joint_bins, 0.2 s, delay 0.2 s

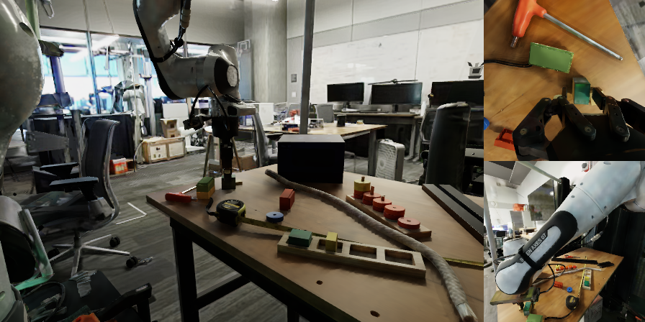R joints 32 31 -1 -104 0 134 70, 553 342 37, -2 -1 -100, 62 78 -2, 46. Camera 61 -304 257, 63 75 -21, 76 -65 -3

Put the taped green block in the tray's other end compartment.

128 128 128 128 128 128 128 143
